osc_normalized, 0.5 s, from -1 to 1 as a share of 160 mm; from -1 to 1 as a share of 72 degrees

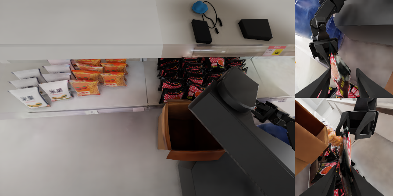R 395 -22 230, 41 91 9, 61 -34 72, 23. L 397 51 278, -50 -65 -57, -36 76 -54, 44. Camera 245 573 820, 35 -13 -93, -10 -99 10

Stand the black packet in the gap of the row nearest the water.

[0.003, -0.025, -0.034, 0.024, 0.019, -0.018, 0.62, 0.221, 0.266, 0.045, -0.035, -0.238, 0.179, 0.10]
